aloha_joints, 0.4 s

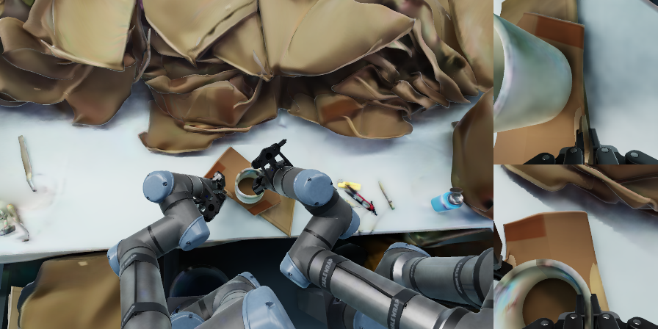R joints -40 -87 -141 -15 85 10, 413 17 107, 36 29 -89, 62 -79 0, 9. L joints -63 -87 -145 -45 63 162, 379 138 37, 12 -45 -88, -69 60 -40, 9. Camera 140 108 1096, 29 -5 -95, -6 -100 3
[-1.091, -1.514, -2.523, -0.781, 1.096, 2.835, 0.10, -0.699, -1.524, -2.456, -0.257, 1.477, 0.180, 0.10]

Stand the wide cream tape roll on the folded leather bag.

[-1.091, -1.514, -2.523, -0.781, 1.096, 2.835, 0.00, -0.701, -1.524, -2.459, -0.253, 1.477, 0.180, 0.00]
